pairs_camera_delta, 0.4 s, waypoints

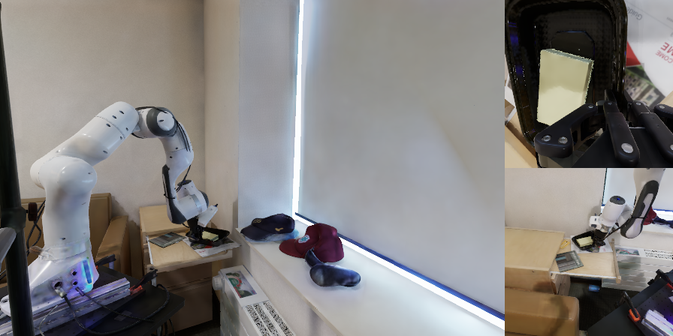R -274 375 1289, 11 89 44, -37 45 -81, 10. Camera 531, 1 -99 -13

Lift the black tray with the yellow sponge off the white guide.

position x=+3 y=-62 z=-8 rotation rx=-0.6 ry=+0.6 rz=-0.3 grip=-10
